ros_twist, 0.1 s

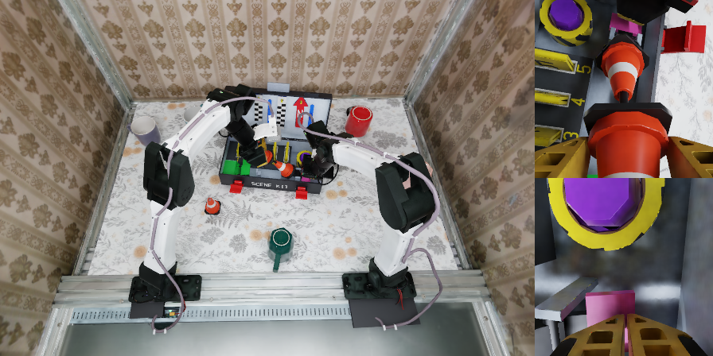R 349 -134 48, 21 16 -96, -12 -98 -19, 0. L 364 20 142, -15 -52 -84, -98 -4 20, 45. Camera -159 8 901, 51 0 -86, -1 -100 -1

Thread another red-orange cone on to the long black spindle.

right_twist: {linear: {x: 0.000, y: 0.006, z: 0.000}, angular: {x: 0.00, y: 0.00, z: 0.00}}
right_gripper: {position: 0.001}
left_twist: {linear: {x: -0.005, y: -0.030, z: -0.034}, angular: {x: 0.00, y: 0.00, z: 0.00}}
left_gripper: {position: 0.035}
